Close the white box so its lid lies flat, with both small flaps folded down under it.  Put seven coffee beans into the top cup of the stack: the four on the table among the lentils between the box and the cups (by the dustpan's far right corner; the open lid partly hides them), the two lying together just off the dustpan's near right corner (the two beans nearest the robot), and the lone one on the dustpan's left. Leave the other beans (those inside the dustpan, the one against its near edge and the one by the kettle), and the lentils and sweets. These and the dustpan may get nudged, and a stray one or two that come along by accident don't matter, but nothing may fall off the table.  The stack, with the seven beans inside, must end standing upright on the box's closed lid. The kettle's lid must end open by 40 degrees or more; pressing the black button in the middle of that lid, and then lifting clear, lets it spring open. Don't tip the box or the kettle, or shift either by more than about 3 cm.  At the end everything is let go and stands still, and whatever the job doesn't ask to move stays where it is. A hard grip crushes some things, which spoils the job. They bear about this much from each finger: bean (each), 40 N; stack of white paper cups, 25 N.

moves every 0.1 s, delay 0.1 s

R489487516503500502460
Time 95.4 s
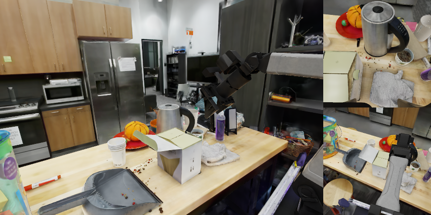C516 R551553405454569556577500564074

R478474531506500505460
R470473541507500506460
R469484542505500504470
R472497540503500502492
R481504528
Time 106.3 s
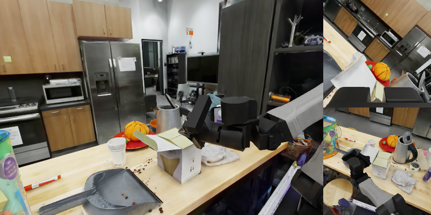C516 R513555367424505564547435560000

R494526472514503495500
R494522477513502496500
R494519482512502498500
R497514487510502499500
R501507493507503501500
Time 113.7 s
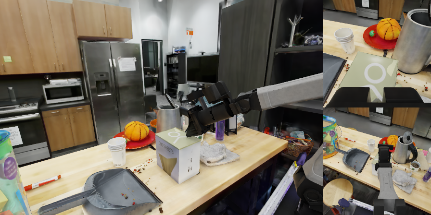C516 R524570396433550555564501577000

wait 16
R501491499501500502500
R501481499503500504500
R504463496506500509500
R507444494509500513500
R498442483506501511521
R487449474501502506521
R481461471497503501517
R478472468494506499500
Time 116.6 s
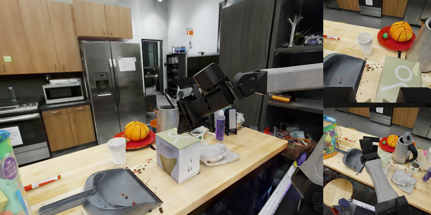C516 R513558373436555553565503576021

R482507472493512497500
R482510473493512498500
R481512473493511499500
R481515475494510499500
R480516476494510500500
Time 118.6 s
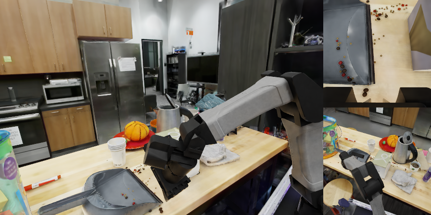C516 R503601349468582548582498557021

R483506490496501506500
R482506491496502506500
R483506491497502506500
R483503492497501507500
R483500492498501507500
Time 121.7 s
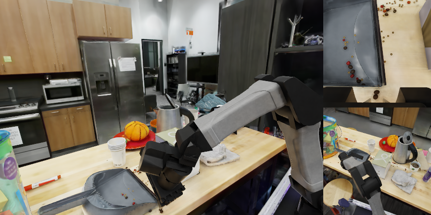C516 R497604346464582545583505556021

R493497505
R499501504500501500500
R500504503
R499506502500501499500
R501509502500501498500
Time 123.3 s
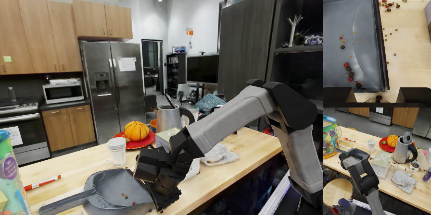C516 R496609347468583546583501556021

R503504500
R503504500
R503504500
R503504500
R503504500
R503504500
R502503500
R502503500500500499479
R502503500500500499479
R502503500500500499492
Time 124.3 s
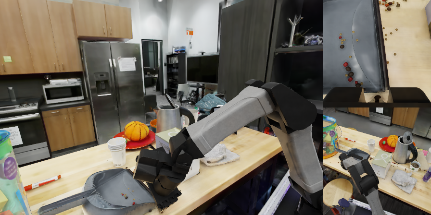C516 R496609347468583545583502556005

R503503500500500499495
R503503501500500499495
R503503500500500499495
R503496500500500500495
R503488499500500502495
R504474498500500506495
R505461497500500509495
R499443503504495511495
R487426509507491514495
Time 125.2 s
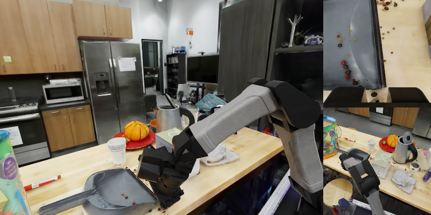C516 R498606347466582545582503556005

R476420522510488515495
R477435520508491513495
R470434529509491513495
R466436538509490513495
R458431546510489515495
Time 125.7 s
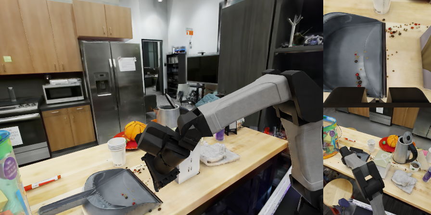C516 R492590354454576546574504567005

R465443535508491513495
R468455530507492511495
R470469526506491507495
R467472528506491507495
R473474524505493507495
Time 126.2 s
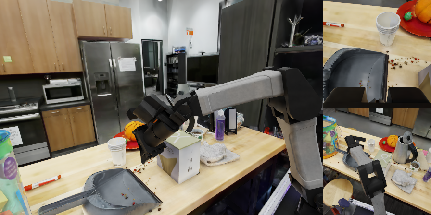C516 R480578367442567546567506574005

R474471528505494508495
R471469529506493508495
R465468533506493509495
R472473527505494508495
R474476528505494508495
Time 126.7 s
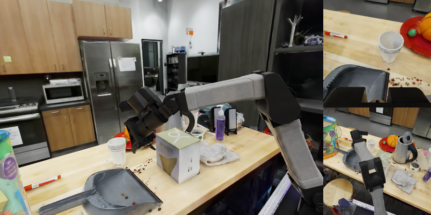C516 R471573379436562546562506578005

R473477529506493507495
R467475534506493508495
R474476528505494508495
R476479529506494508495
R475481529506493508495
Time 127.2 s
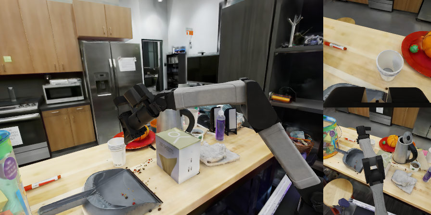C516 R463572390432558544557504582005

R467481534507492509495
R474483528506494508495
R478488528506494508495
R480491525506493507495
R476490525507492509495
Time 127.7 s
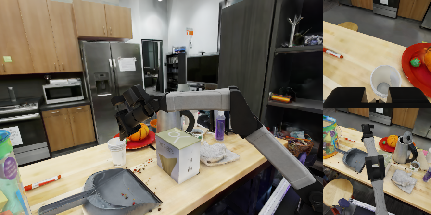C516 R455574401426553541550503586005

R478490525507493509495
R484487518506495508495
R486485514505496508495
R487484510505496508495
R487484509505496508495
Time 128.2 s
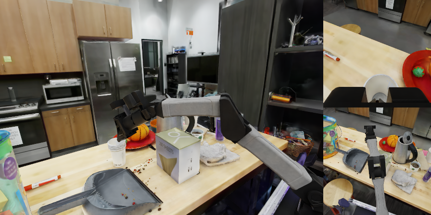C516 R450578407422549538545502589005

R489486510505497508495
R490489511505498507495
R492492511504498506495
R493498511503498505495
R494502510503498504495
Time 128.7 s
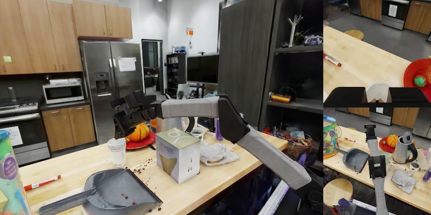C516 R447576409418543537542501591005

R496502508502499503495
R497501506
R497498504
R497497503
R498497503
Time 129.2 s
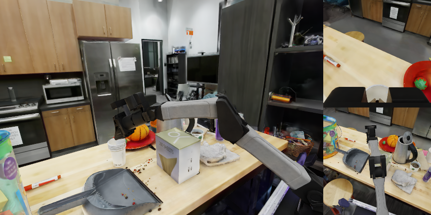C516 R447577410417542537541501591005

R498498504
R499499503
R499499503
R500499502
hold
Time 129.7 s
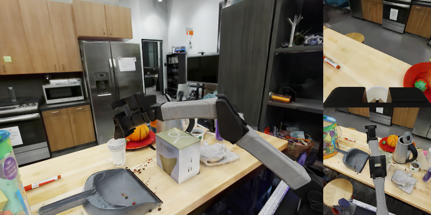C516 R446577411416541537541501591005

R499498500
R499498500
R499497500
R499497500
R499496500
R500496500
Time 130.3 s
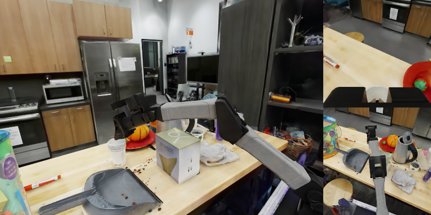C516 R446578411417541537541501591005

R500496500
R500495500
R500496500
R500495500
R500496500
R500496500
R500496500
R500496500
R500496500
R498501501
R497506503
R497509503500500500495
R497513503
R498514503500500498514
R499514502500500498511
R499513502499500498510
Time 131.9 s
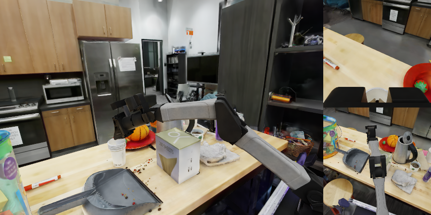C516 R445578411416540537541500591020

R500511501
R500511501
R501512501
R501512501
R502493500500501500500
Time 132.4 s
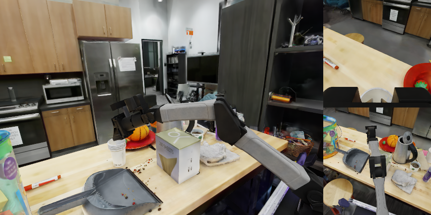C516 R445579412416540537541500591014

R503474499502501503500
R508455496503501506500
R513440493504501507500
R524444484501504504506
R533448475498507502506
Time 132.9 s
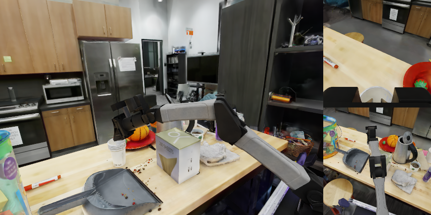C516 R447577411416540537541500591017

R537459471496509499500
R536474467495511498500
R534489461493511496500
R537501458492512494500
R529498470494510496500
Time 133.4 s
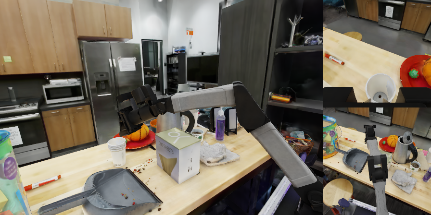C516 R458572400421546541547503588020

R531496472495511496500
R533494472495512497500
R538496467494513496500
R530491471496510497500
R529492470496510497500
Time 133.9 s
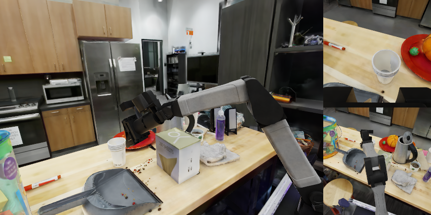C516 R466577389428554543554505584020

R532497470496511497500
R539504466495512495500
R533500472496510496500
R531499472496510496500
R532500472496511497500
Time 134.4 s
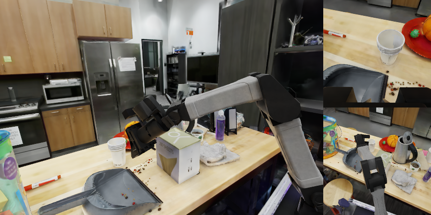C516 R473582379434561545560506580020

R537504467495512496500
R532501473496510496500
R531502473496511496500
R532504473496512496500
R537509468495513495500
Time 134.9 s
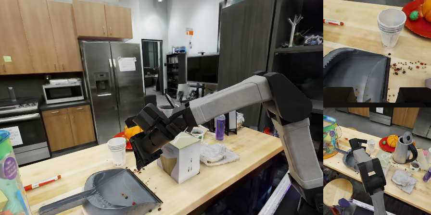C516 R480587369442567546567507574020

R532505474497510496500
R531506475496511496500
R531507476496512496500
R532509474496512495500
R530507477497510496500
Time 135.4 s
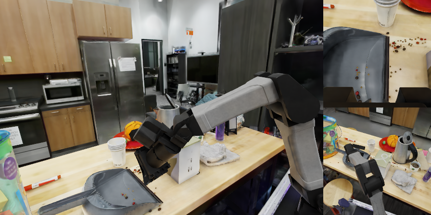C516 R487595357451574546573507568020

R526508482497510495500
R523508488498510496500
R521509491498510496500
R519510491499509495500
R519512491499507495500
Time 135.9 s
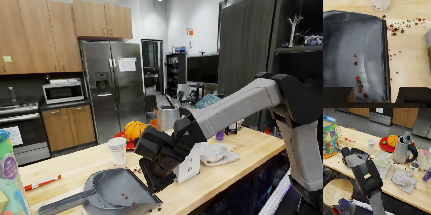C516 R491598352457578545579509561020

R518513493500506494500
R517513494500506494500
R517514494500506494500
R516513494500505494500
R515511494501505495500
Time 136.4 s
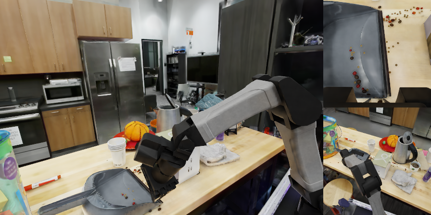C516 R493602350462581544582507557020

R513507495501504496500
R512505497502503496500
R512503498502502497500
R511502499502502497500
R511502499502502497500
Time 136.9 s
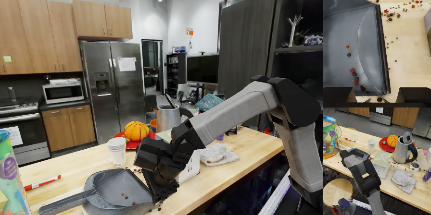C516 R494603349463582544582507556020

R511502499502502497500
R510502499502502497500
R509501500502501498500
R507501501
R504499502
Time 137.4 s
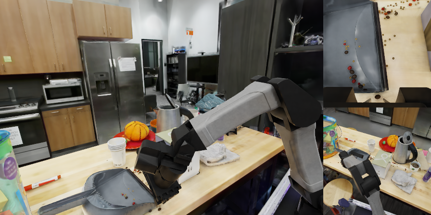C516 R496605348466582546583503555020

R500496501
R497494500
R497494500
R497494500
R497495500
R497495500
R497495500
R497495500
R497495500
R498496500
R498497500
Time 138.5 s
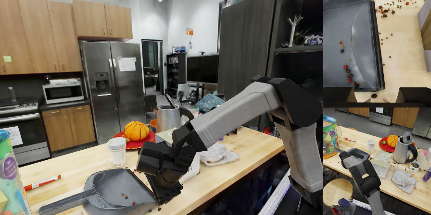C516 R497604348467582546583503555020

R498499500
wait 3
R491498503500501502500
R485495506500502503500
R485495506500502503500
R488500504
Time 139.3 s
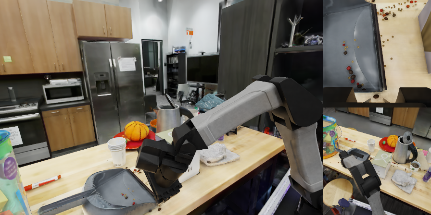C516 R494601348463581546583506555020

R495510504
R499515504500501496500
R498517504500501496500
R500522503500501495500
R502525503500501494500
R502524502500501494500
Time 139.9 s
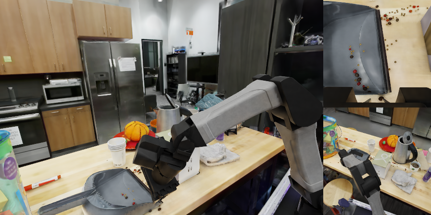C516 R493601348463581546583507555020

R503525502500501493500
R504525502500501493500
R505526501500500493500
R504525501500500493500
R504524501500500494500
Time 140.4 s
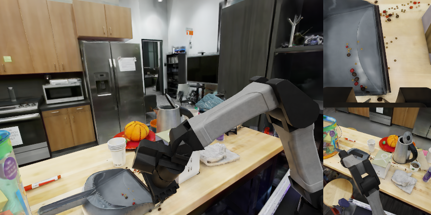C516 R494604348465581546583505555020

R504525501500500493500
R504524501500501494500
R504523501500501494500
R503521501500501494500
R503520502500501495500
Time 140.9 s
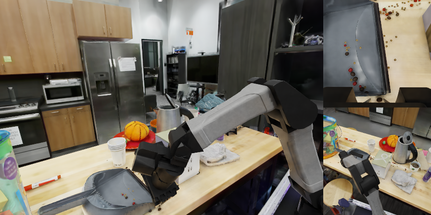C516 R494605348466582546583504555020

R503520502500501495500
R503519502500501495500
R502516501500500496500
R501509501
R500503501
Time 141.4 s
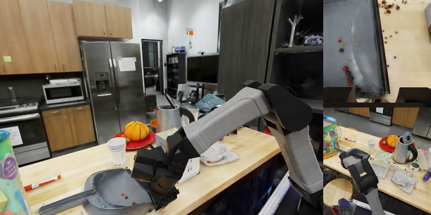C516 R495609348469583546584500555020

R500503501
R500503501
R500503501
R500502501
R500503501
R500503501500500499479
R500502500500500499479
R503503501500500498492
R504503501500500498494
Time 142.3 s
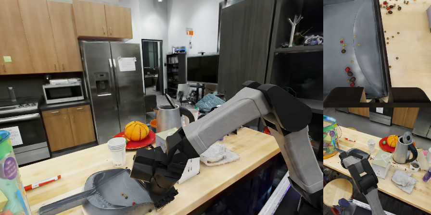C516 R494609348468583546584501555006

R504502501500500498494
R504502501500500498494
R504495501500500500494
R504487500500500502494
R505474499500500505494
R506461498500499508494
R501443505503495511494
R495427513506491513494
R485420527509488514494
R477421537511487514494
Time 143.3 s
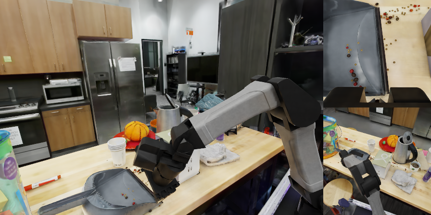C516 R494599351461580547581504559006

R479437528509489512494
R475439530508488512494
R473440532508486512494
R468440533508486512494
R467445535508487512494
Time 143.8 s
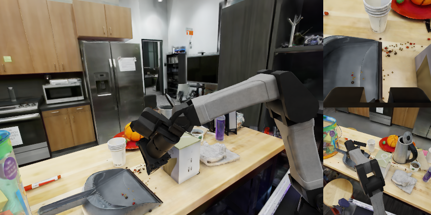C516 R485583368450570550574506567006

R470456531507487510494
R478475515504488505494
R479481514504488504494
R477479517504488505494
R471473524505487507494
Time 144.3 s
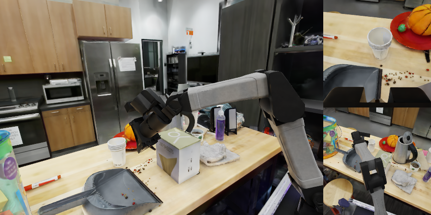C516 R476576379442564550568505573006

R477472519505490507494
R476473520505490508494
R475475519506488507494
R469476524506487508494
R476479515505489507494
